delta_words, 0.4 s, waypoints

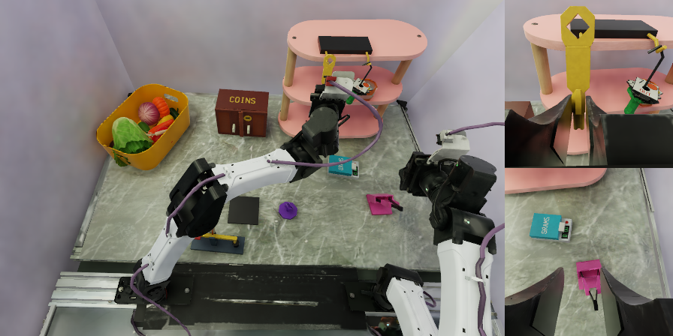R 405 605 389, 9 41 91, 100 -1 -9, 40. L 190 505 576, 12 -20 97, 99 -3 -13, 14. Camera 846, 1 83 55, 100 -1 0

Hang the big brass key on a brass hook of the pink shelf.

R right 0 close 1 L right 7 down 19 away 9 tipnear 1 cw 1 tipleft 2 close 14
